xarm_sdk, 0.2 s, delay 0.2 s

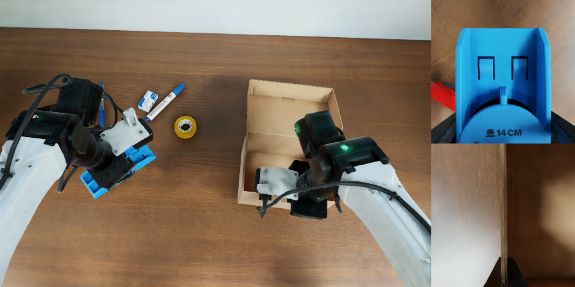R 248 -162 110, 2 13 -99, 100 -9 1, 3. L 301 189 142, 18 -20 -96, -74 -67 1, 55. Camera 58 6 811, 40 -1 -91, 3 -100 2
right.set_servo_cartesian([247.9, -161.9, 110.5, 179.6, -7.7, 84.7])
right.set_gripper_position(26)
left.set_servo_cartesian([300.6, 189.0, 142.5, 179.7, -15.6, -48.0])
left.set_gripper_position(473)

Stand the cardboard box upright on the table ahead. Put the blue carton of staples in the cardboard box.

right.set_servo_cartesian([240.0, -107.5, 116.3, 178.2, -8.2, 87.7])
right.set_gripper_position(0)
left.set_servo_cartesian([292.1, 203.3, 164.5, 180.4, -18.1, -58.3])
left.set_gripper_position(125)
